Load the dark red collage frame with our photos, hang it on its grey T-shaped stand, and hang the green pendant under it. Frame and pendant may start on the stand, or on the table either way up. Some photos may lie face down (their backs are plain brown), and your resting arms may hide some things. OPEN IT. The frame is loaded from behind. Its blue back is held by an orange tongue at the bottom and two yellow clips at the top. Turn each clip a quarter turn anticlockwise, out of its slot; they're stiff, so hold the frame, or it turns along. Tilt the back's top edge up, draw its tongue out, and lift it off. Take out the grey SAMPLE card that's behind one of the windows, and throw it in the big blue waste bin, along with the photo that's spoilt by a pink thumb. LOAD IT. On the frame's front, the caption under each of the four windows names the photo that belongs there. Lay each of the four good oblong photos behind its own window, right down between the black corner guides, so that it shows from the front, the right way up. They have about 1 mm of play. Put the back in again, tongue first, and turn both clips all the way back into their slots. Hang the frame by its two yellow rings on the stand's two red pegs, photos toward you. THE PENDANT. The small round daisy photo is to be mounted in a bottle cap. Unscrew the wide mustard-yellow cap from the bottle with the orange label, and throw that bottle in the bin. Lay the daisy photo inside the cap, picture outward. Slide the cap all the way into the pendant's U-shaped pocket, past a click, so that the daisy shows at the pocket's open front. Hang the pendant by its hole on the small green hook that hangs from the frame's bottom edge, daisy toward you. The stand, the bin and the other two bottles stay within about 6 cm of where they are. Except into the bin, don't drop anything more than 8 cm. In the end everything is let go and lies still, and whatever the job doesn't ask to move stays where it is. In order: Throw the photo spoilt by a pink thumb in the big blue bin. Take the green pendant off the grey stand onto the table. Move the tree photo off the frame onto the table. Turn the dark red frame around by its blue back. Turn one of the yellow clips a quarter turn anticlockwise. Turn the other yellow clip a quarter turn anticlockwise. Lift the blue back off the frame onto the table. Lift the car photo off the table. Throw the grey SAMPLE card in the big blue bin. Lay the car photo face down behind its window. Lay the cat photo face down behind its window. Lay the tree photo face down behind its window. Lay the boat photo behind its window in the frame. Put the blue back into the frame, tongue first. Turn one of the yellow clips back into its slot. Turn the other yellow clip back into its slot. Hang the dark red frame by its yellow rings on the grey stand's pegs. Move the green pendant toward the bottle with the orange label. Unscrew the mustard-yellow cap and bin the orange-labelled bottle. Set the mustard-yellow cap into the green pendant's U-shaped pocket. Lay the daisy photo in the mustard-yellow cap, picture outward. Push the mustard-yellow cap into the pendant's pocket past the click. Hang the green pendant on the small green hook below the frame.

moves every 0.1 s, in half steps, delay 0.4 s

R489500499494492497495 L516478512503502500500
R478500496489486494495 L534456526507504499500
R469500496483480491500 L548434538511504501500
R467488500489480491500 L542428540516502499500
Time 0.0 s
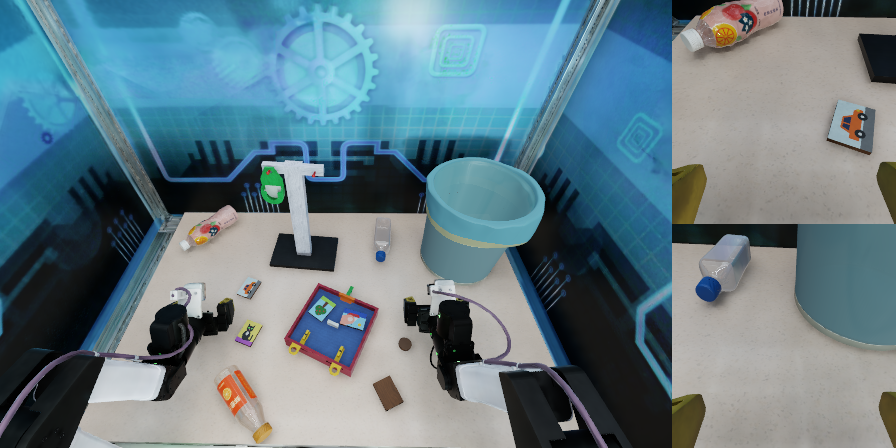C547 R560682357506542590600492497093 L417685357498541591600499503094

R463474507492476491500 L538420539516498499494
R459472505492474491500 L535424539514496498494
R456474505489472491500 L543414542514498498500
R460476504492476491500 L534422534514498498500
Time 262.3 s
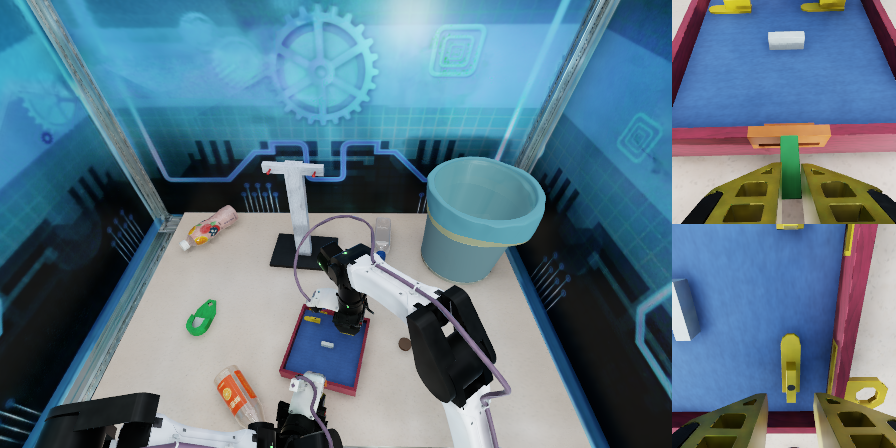C547 R510691342502600499524500597023 L488695306519557580597501476010

R492510512507502505500
R492506512507502505500
R494506511506502503500
R494504511506502503500
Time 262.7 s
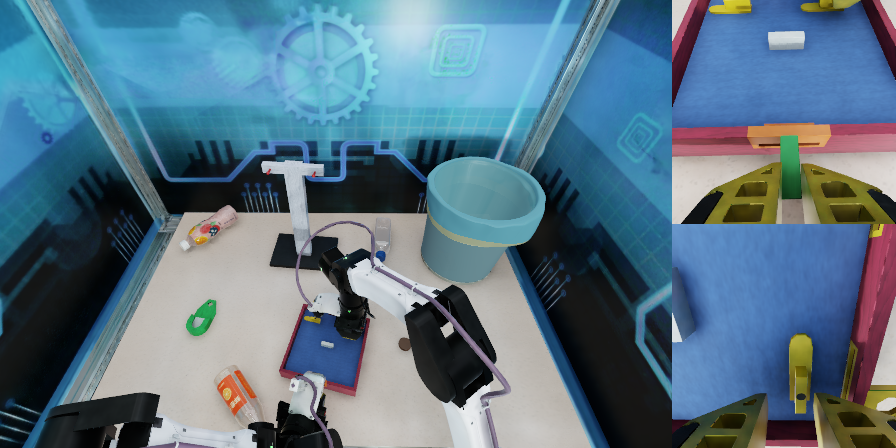C547 R511694341503600498524501597023 L488695306519557580597501476010

R494504511506502503500
R494504511506502503500
R494504508
R497504506
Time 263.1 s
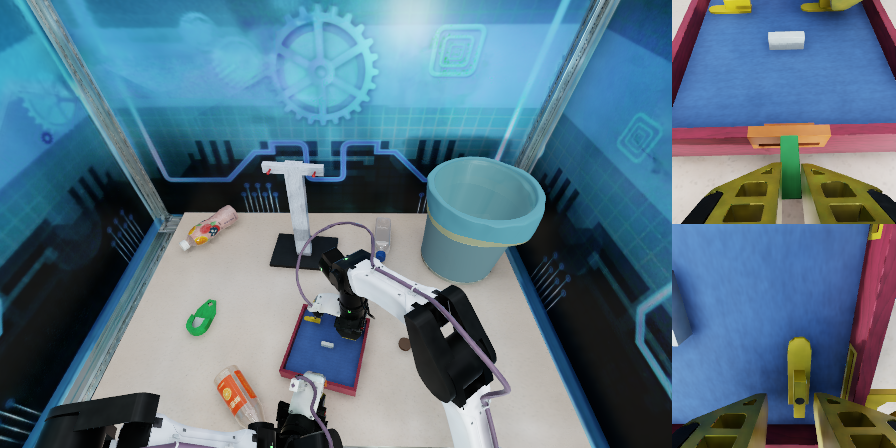C547 R510694341502600499524500597023 L488695306519557580597501476010

R497502503
hold
hold
R500498500500502500476
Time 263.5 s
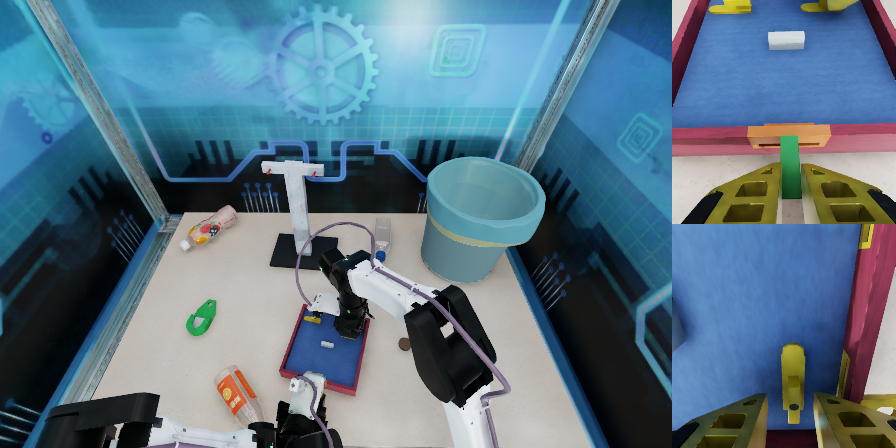C547 R510695342502600501524499597023 L488695306519557580597501476010

R501500499500502500476
R501498499500502500492
R500498497500500500495
R500500497500500500495
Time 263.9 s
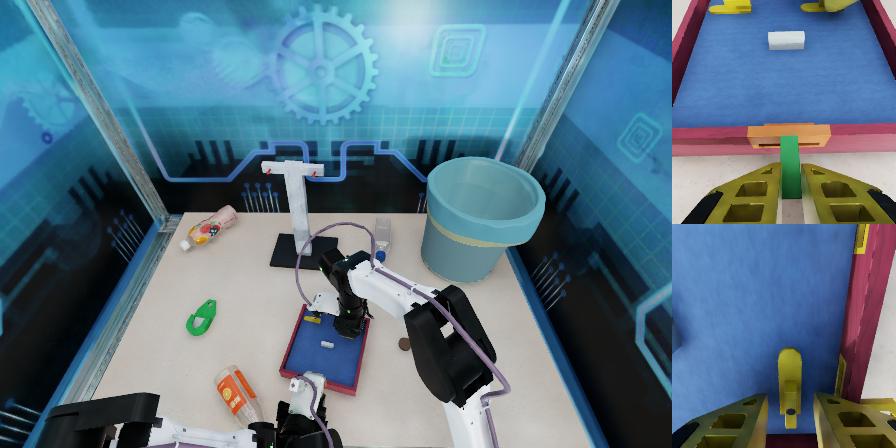C547 R510695343501600502524498597007 L488695306519557580597501476010

R501500499500500500495
R501500499
R501500499
R500498497
R500500500
R500502497
R500506497497500500495
R500506497497538500495
R500504497499578501495
R500504497499610501495
R500504497497626503495
R500504497497634503495
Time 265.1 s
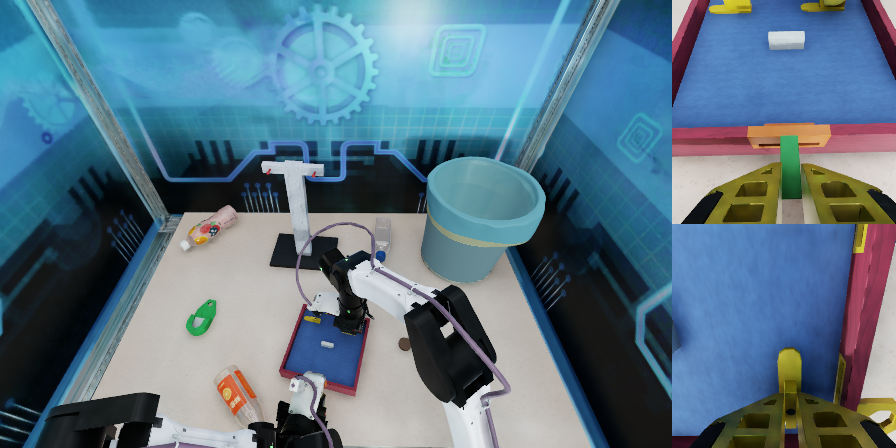C547 R510695343501600502526498597005 L488695306519557580597501476010

R500504497497638503495
R500506497497640503495
R500506497497642503495
R500506497499642501495
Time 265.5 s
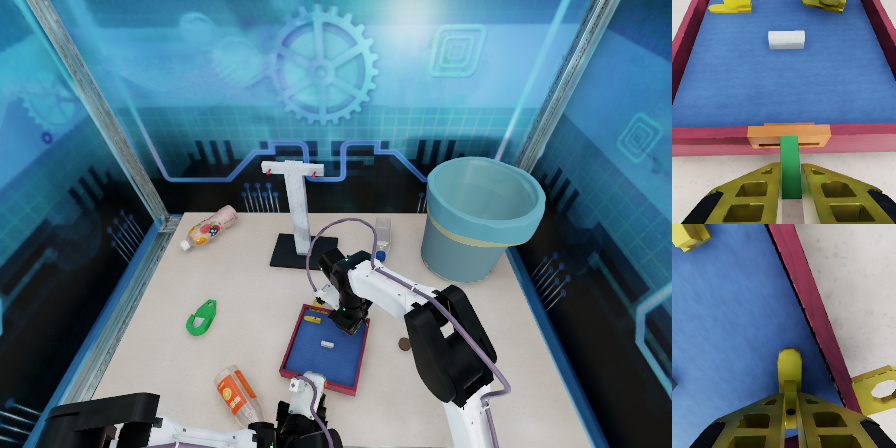C547 R510695343501600501567498575005 L488695306519557580597501476010

R500506497499644501495
R500506497499604501495
R500506497497566500495
R500504497497534500495
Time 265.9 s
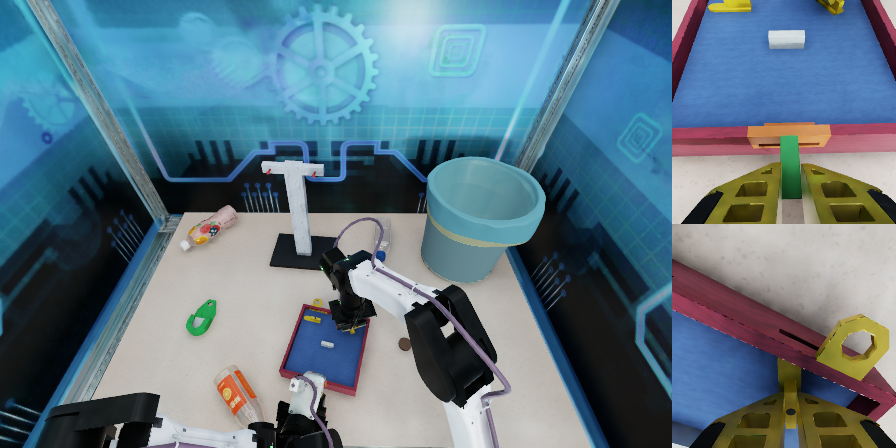C547 R510695343501600501599499510005 L488695306519557580597501476010

R500504497497520500495
R500504497497520500495
R500504497497520500495
R500504497497520500495
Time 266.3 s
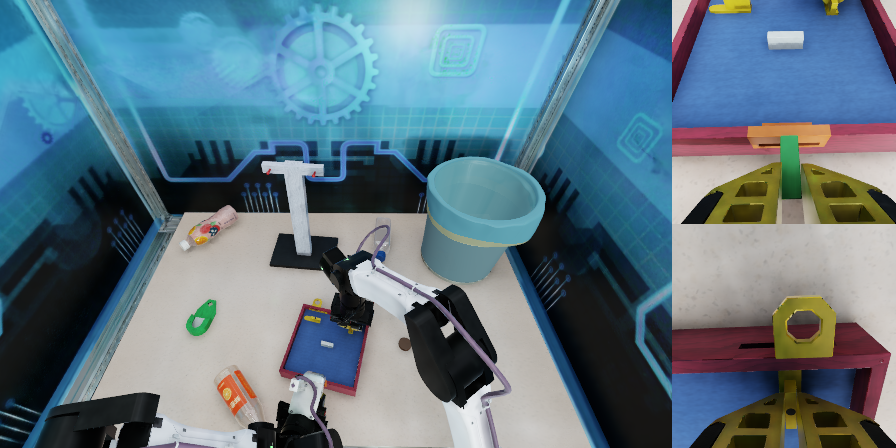C547 R510695343501600501597499474005 L488695306519557580597501476010

R500504497497518500495
R500504497499516499495
R500504497499514499495
R500504497499512499495
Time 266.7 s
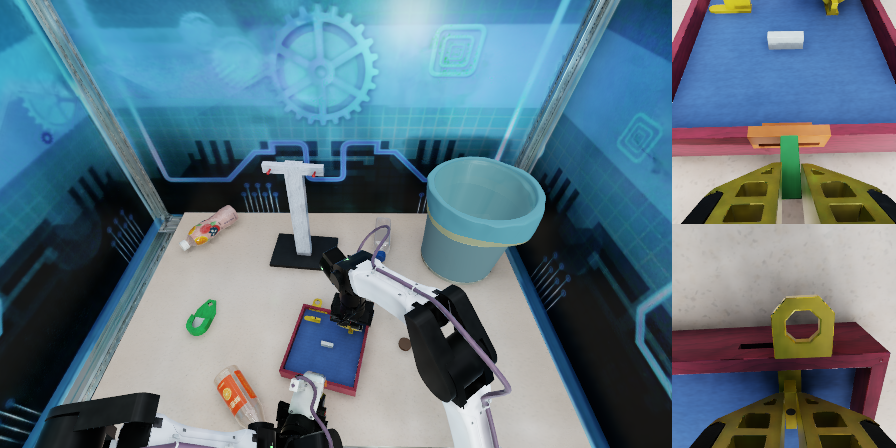C547 R510695343501600501596499473005 L488695306519557580597501476010

R500504497499510499495
R499504499497506500495
R499504499
hold
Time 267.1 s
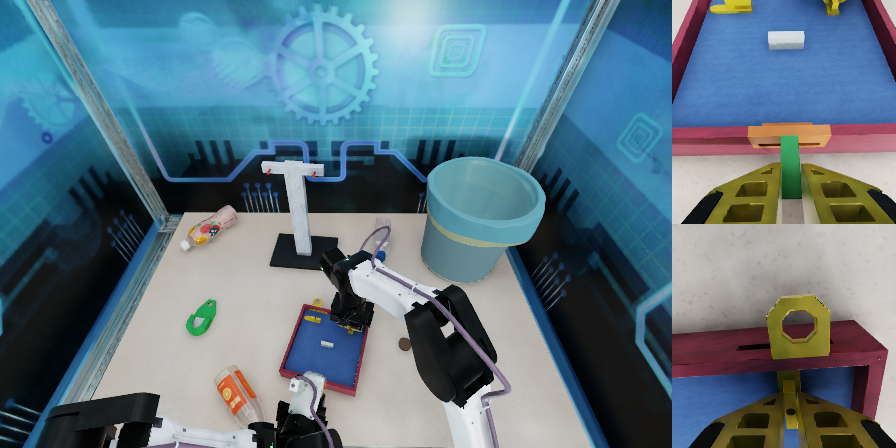C547 R510695343501600501595499469005 L488695306519557580597501476010

hold
R499504499497500500514
R499504499499500501514
R499502499500494500511
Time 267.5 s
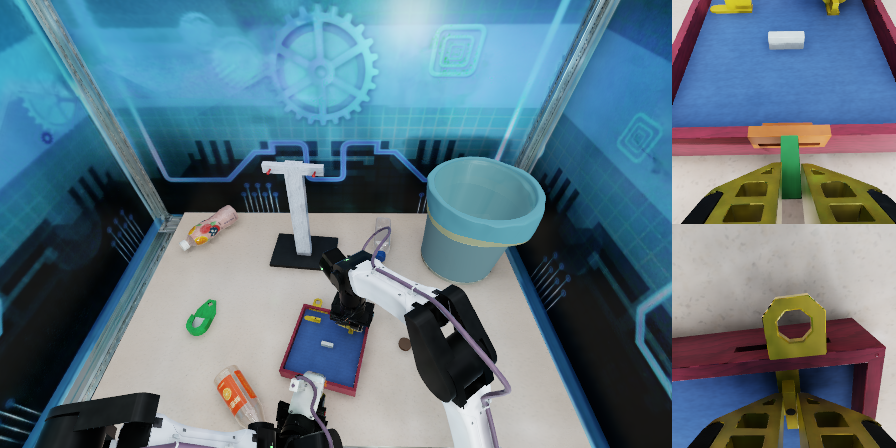C547 R510695343501600501594499466006 L488695306519557580597501476010

R499492501501480501500
R499494501501474501500
R499494501501474501500
R498484504504474502500
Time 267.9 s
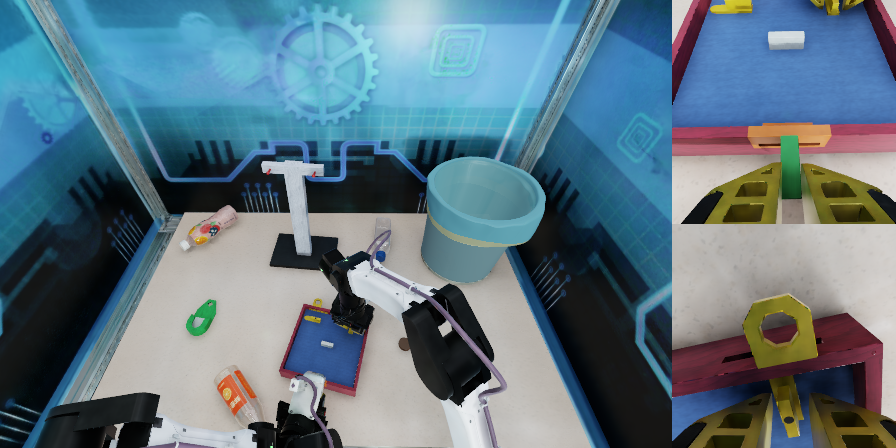C547 R510697342502600499590498456019 L488695306519557580597501476010

R497476506506476503500
R497468506510478505500
R495460507511480506500
R495448510512480508500
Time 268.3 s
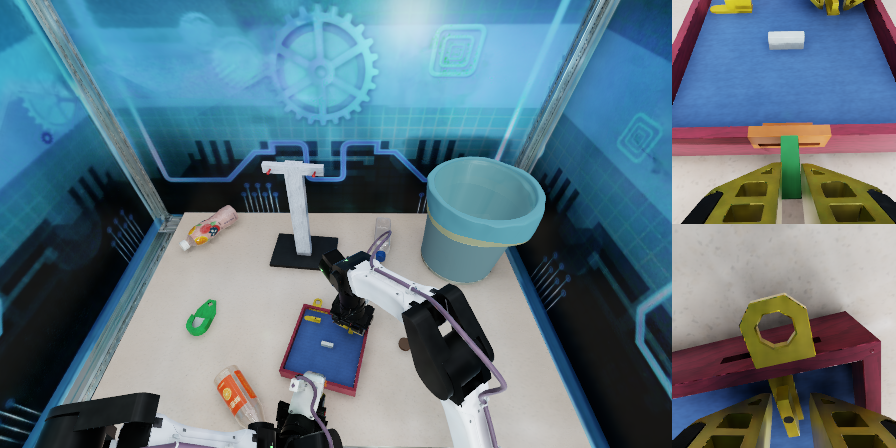C547 R510697342502600499590498456019 L488695306519557580597501476010

R494436511515482508500
R489422512514470506500
R484410515512460505500
R477420516511446503500
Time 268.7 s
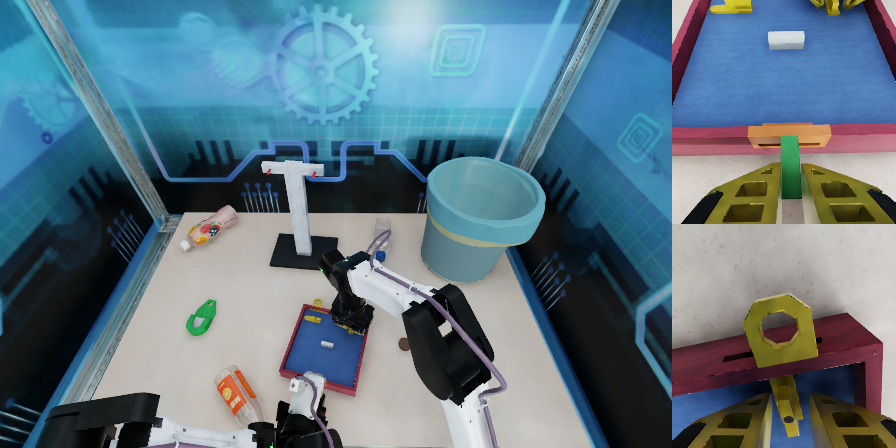C547 R510696342502600499590498457019 L488695306519557580597501476010

R475438514510436502500
R477462504504428499500
R474476502502424496500
R470486503500422494500
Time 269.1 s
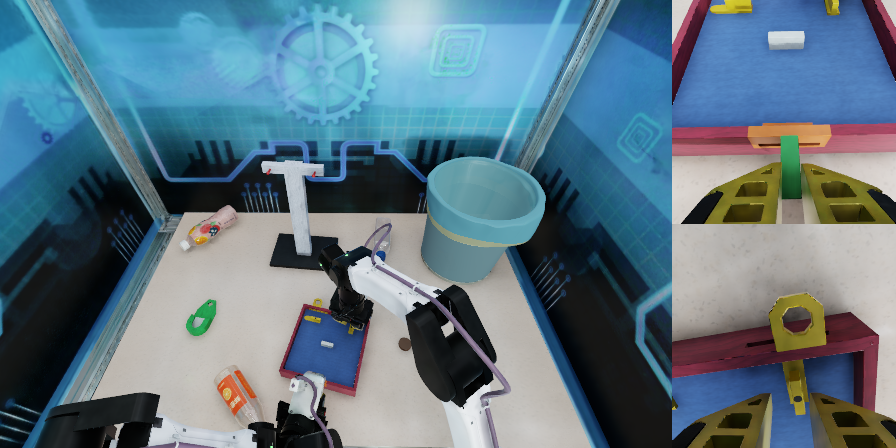C547 R508691344500600502593501463019 L488695306519557580597501476010

R470496500499422493500
R472500499499420493500
R470496500500420494500
R470494503502420496500
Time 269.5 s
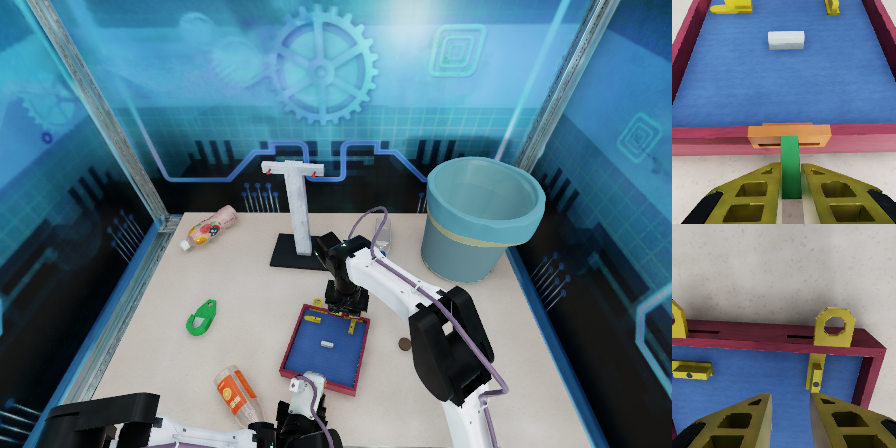C547 R505686347498600505599503485019 L488695306519557580597501476010

R470494503500422497500
R472496501500422497500
R472498501499422496500
R470498500499420496500
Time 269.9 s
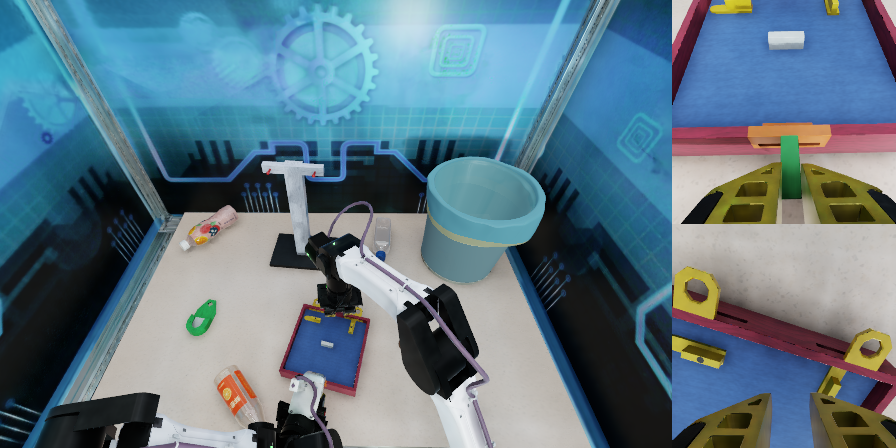C547 R501687348499600503599500514019 L488695306519557580597501476010

R469498498500420497500
R471498494500420497500
R471498494500420497500
R470498497500422497500
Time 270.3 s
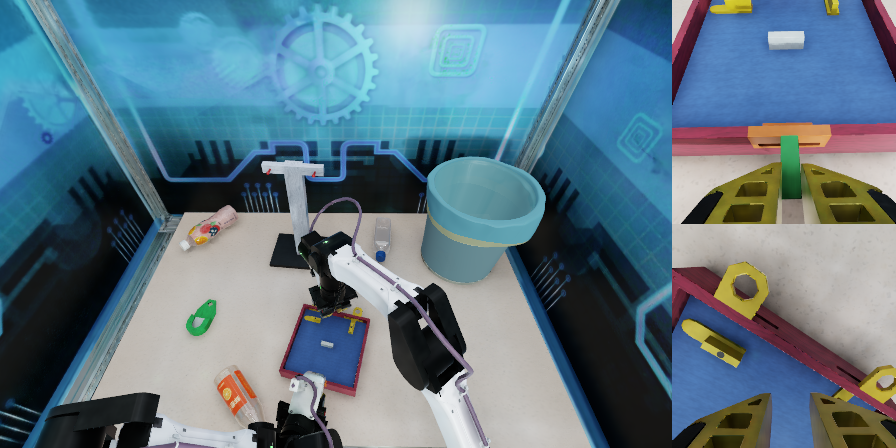C547 R498688349500600502591499541019 L488695306519557580597501476010

R470500497500422497500
R479498495499438499500
R482498495499440499500
R482498495499442499500
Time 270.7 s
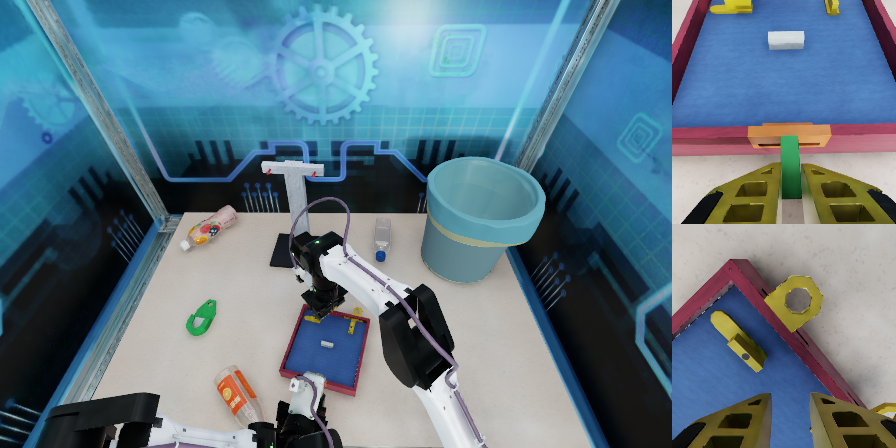C547 R494689350500600501575499566019 L488695306519557580597501476010

R479498495499444499500
R475500493499440499500
R475500490499438499500
R478500490499442499500
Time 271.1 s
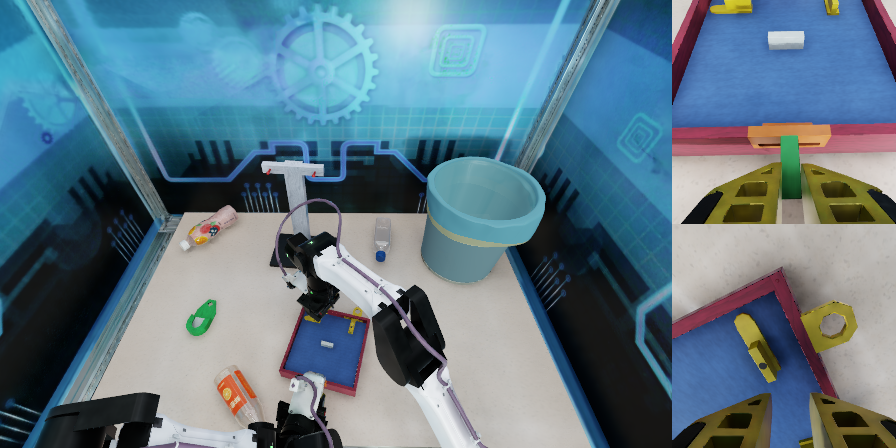C547 R491690350501600501559499581019 L488695306519557580597501476010

R485496492499454499500
R489494494499464499500
R492494494500472500500
R493494493500476500500
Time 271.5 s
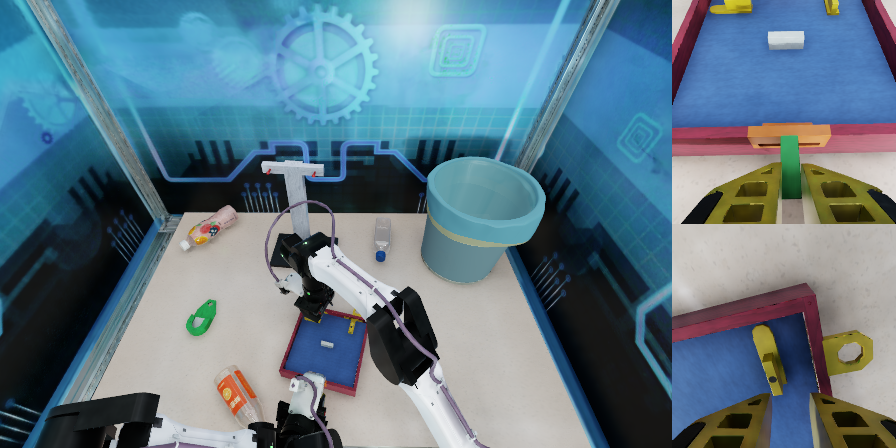C547 R488691350501600500540499592019 L488695306519557580597501476010

R495494494500478500500
R493494493500480500500
R495494494500482500500
R496494496500486500500
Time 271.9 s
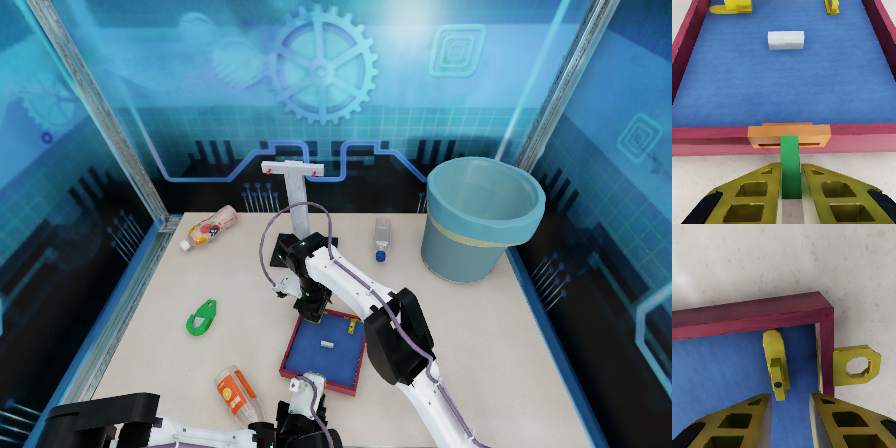C547 R488691350501600500534500594019 L488695306519557580597501476010

R497494500500490500500
R499494501
R500496503
hold
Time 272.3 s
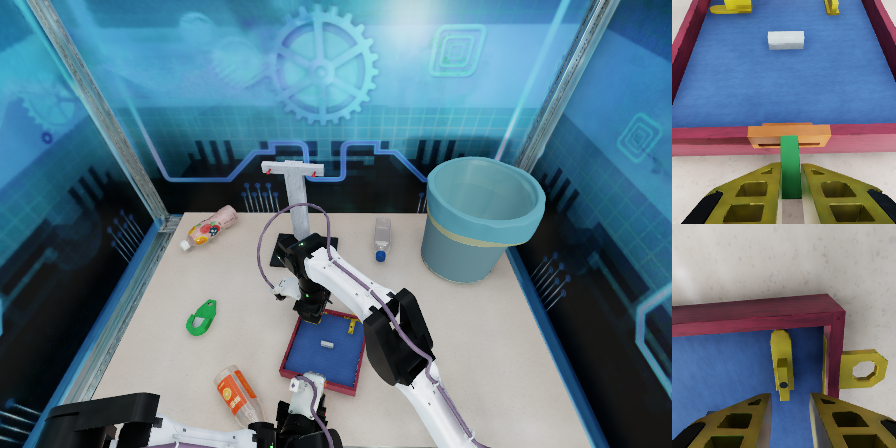C547 R487691349502600499529500596019 L488695306519557580597501476010

R501504499
R501504499
hold
hold
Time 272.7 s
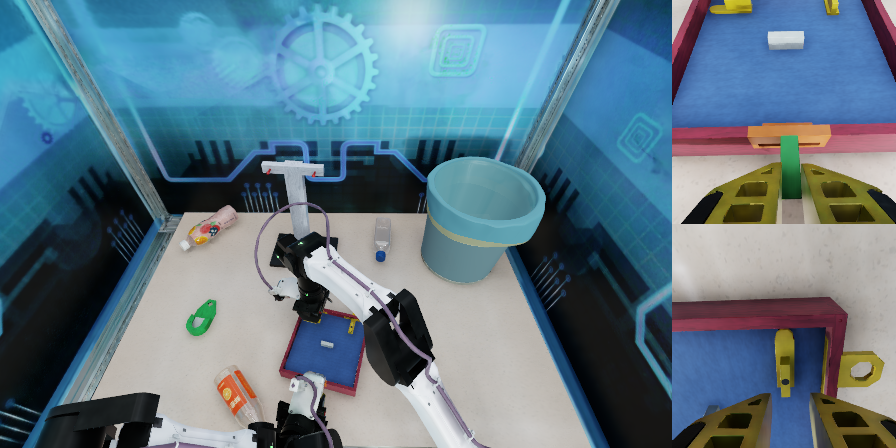C547 R487690349501600500525500597019 L488695306519557580597501476010

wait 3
R499512499501500501500
R497518497
R494520500504498504500
R487502509510498508500
R482496513511498509500
R481492515511498509500
R482498513511498509500
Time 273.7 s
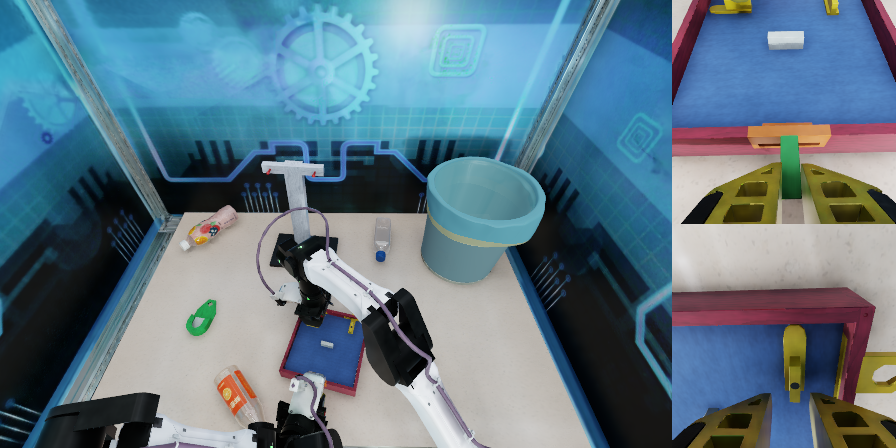C547 R489694347504600496525502597019 L488695306519557580597501476010

R484498512510498508500
R484498512510498508500
R484498512510498508500
R484496512510498508500
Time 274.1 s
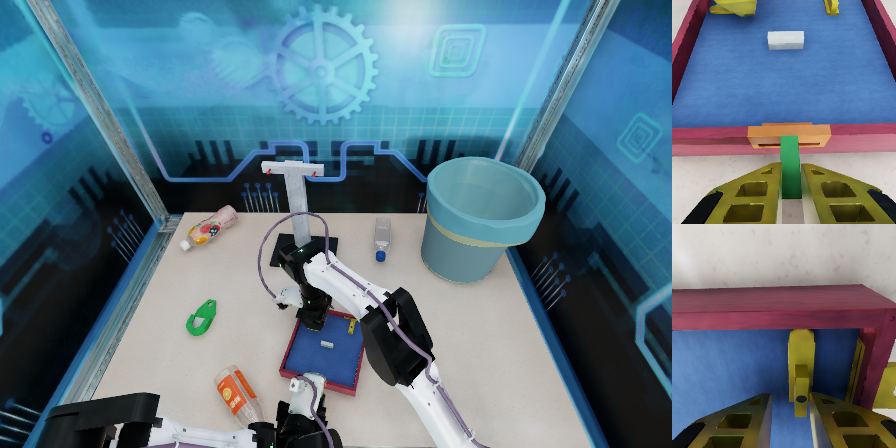C547 R489696347505600496525503597019 L488695306519557580597501476010

R484498512510498508500
R484498512508498506500
R484498512508498506500
R484498512508498506500
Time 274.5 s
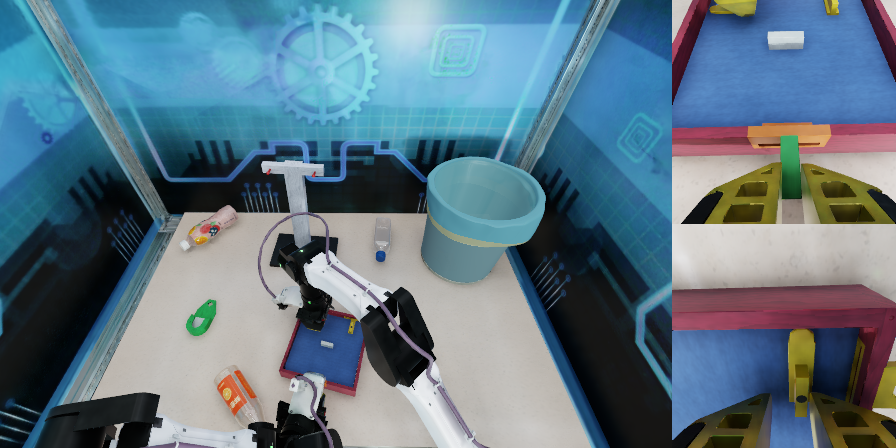C547 R489696347505600496525503597019 L488695306519557580597501476010

R484498512507498507500
R485498511505498506500
R488498511504498504500
R488498511504498504500
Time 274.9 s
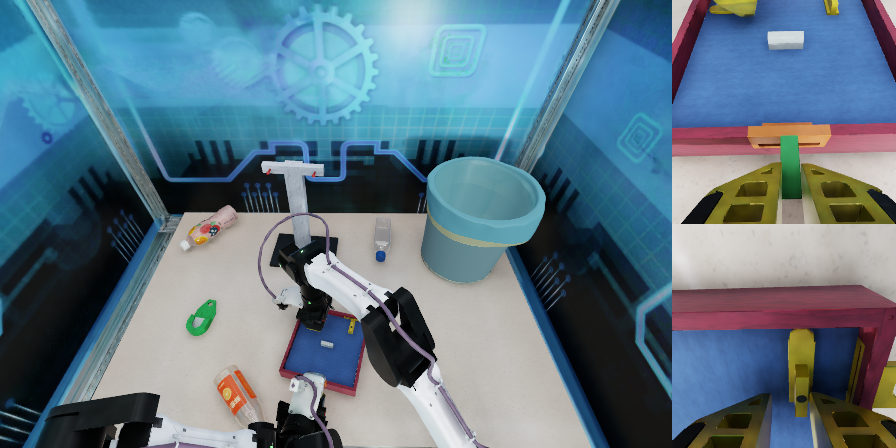C547 R489696347504600497525502597019 L488695306519557580597501476010

R490496509504498504500
R490496509
R491498508
R491496508
R491498508
R491498508
R493498507
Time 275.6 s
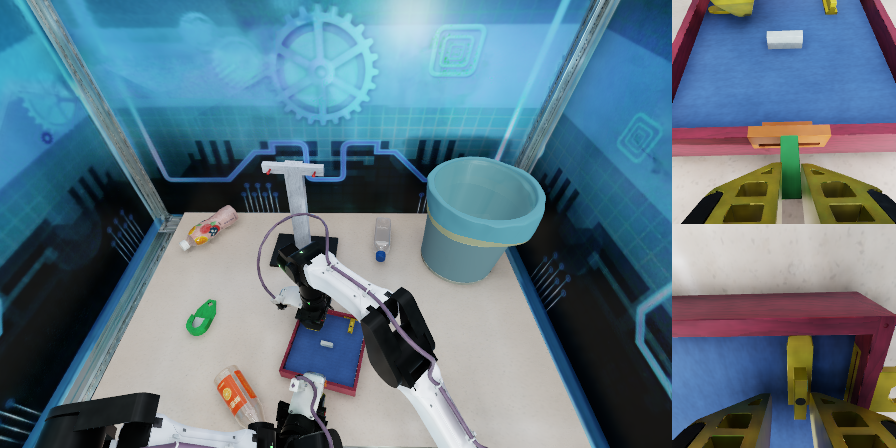C547 R488696347503600499524500597019 L488695306519557580597501476010

R493496507
R494498505
R494498505
R504498496
R516498488492502494500
R518498487492502494500
R518498487492502494500
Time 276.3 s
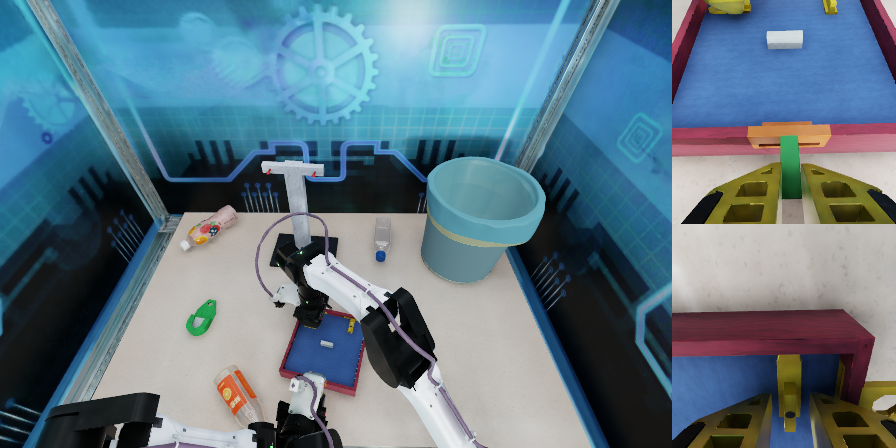C547 R485696350500600503523498597019 L488695306519557580597501476010

R518500487492502494480
R515500489493502495480
R510500493496502496494
R509502495497502497495
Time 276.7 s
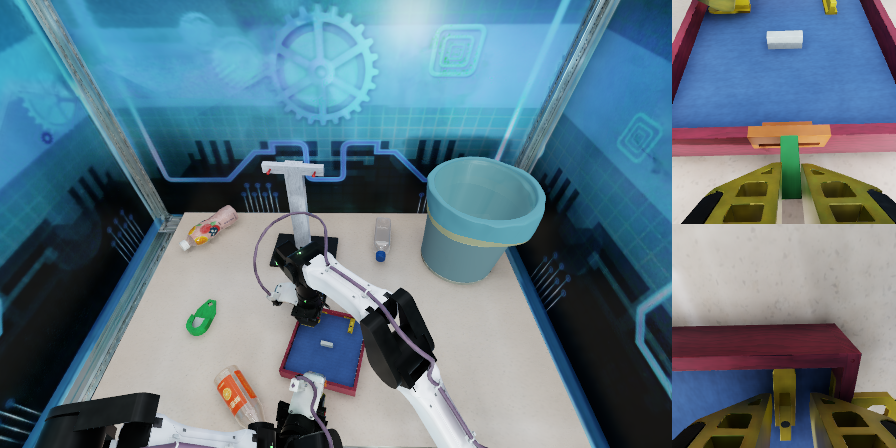C547 R484696350498600503523497597019 L488695306519557580597501476010

R509502495497502497495
R509504495497500497495
R509504495
R509504495
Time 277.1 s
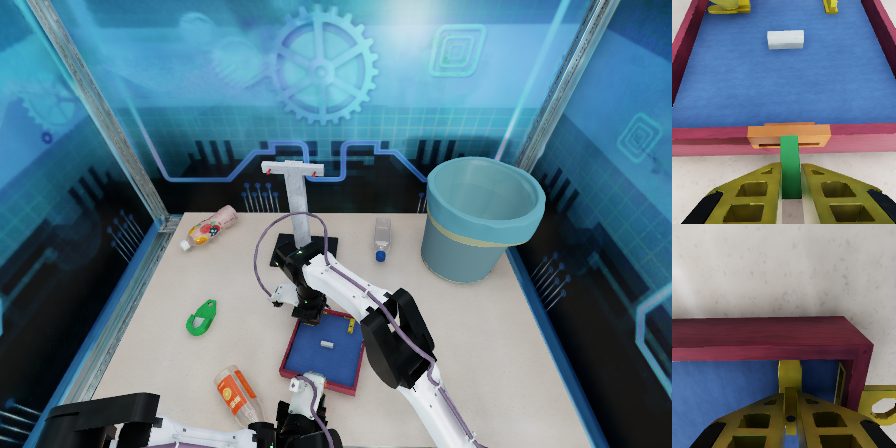C547 R485695349499600502523499597005 L488695306519557580597501476010

R507504496
R507504496
R507504496
R507502496
R507504496
R507502496
R506502495
R507502496
R507502496
R506502495
R506502495
R506506495
R506508495496500496495
R506508495497540497495
R504506496497578497495
R503506497499610499495
R502506496497630500495
R502506496497640500495
R500506494497646500495
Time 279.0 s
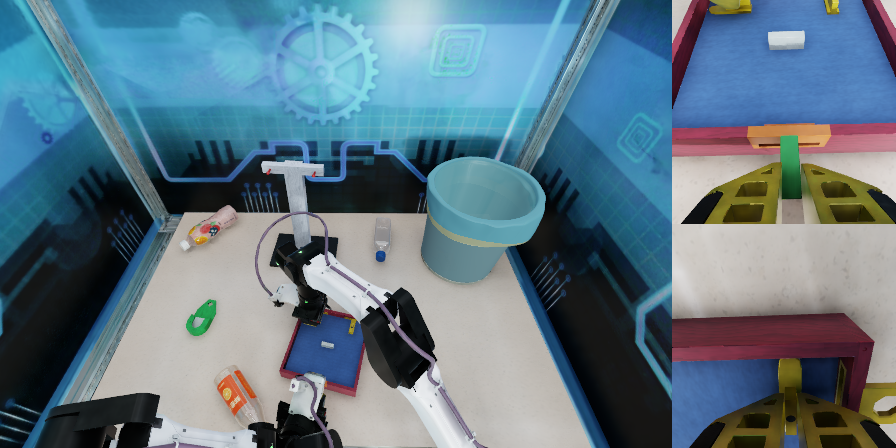C547 R486695349500600501529499596005 L488695306520557580597501475010

R499506496497648500495
R497506494497650500495
R497506494497650500495
R496506493496650501495
